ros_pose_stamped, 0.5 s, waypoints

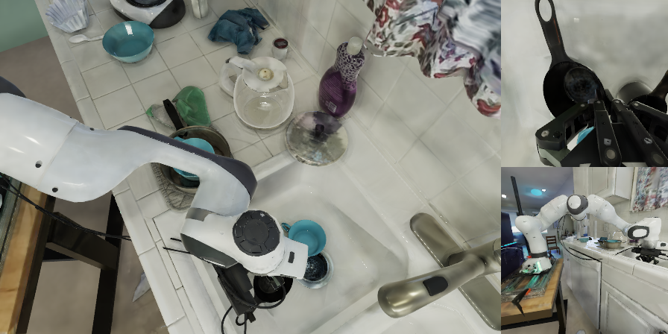R 759 -194 86, 8 2 -100, -48 88 -2, 4. Camera 713 -328 896, 3 45 -89, 100 -6 0
pose: {position: {x: 0.7588, y: -0.1938, z: 0.0863}, orientation: {x: -0.247, y: 0.968, z: -0.002, w: 0.042}}
gripper: {position: 0.0035}

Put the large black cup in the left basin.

pose: {position: {x: 0.7697, y: -0.2029, z: 0.0437}, orientation: {x: -0.222, y: 0.973, z: -0.008, w: 0.055}}
gripper: {position: 0.0004}
